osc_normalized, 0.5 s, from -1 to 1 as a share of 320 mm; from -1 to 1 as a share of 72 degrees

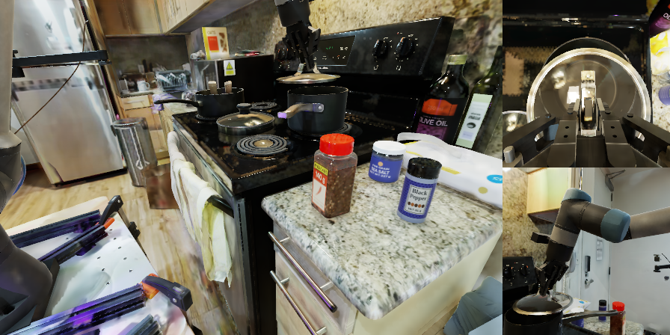R 725 177 188, 36 1 -93, 3 -100 1, 16. Camera 275 -385 213, 38 82 -43, 89 -44 -6

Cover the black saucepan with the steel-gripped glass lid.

[0.018, 0.000, -0.004, 0.000, 0.000, 0.000, 1.00]
